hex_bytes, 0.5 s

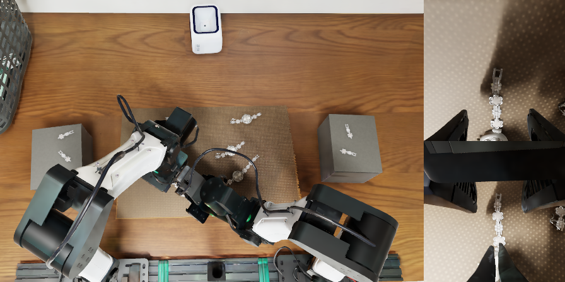R -44 870 205, -69 59 43, 53 0 85, 3. L -84 867 237, 0 100 -1, 55 1 84, 43. Camera 903, 3 93 36, 100 -3 0

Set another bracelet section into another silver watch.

8B09715657C472F83BFA58657FD7657FE7FD8D78C3
